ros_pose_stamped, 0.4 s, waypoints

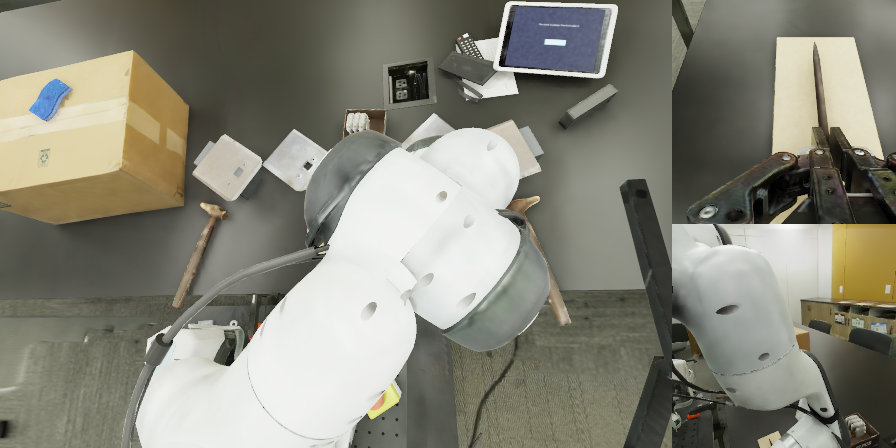R 384 -78 34, -3 78 -62, 100 3 -1, 10. Camera 147 -203 954, 28 20 -94, 3 -98 -20
pose: {position: {x: 0.3840, y: -0.0777, z: 0.0338}, orientation: {x: -0.627, y: -0.646, z: -0.299, w: 0.315}}
gripper: {position: 0.0099}

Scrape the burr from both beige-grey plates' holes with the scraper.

pose: {position: {x: 0.4082, y: -0.0482, z: 0.1034}, orientation: {x: -0.615, y: -0.669, z: -0.275, w: 0.315}}
gripper: {position: 0.0000}
